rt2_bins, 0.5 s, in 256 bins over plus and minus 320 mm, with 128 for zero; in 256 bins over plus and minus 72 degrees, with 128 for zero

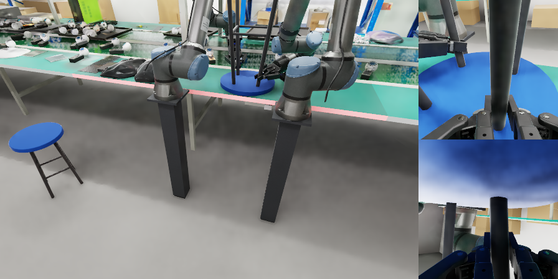R 190 -115 836, -62 72 -31, -73 -68 -11, 21. L 328 23 834, -85 -36 -37, -37 93 -5, 20. Camera -962 -248 1304, 75 26 -61, 32 -95 -2

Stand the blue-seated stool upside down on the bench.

0 127 127 128 127 129 128 254 128 128 128 128 128 128 255
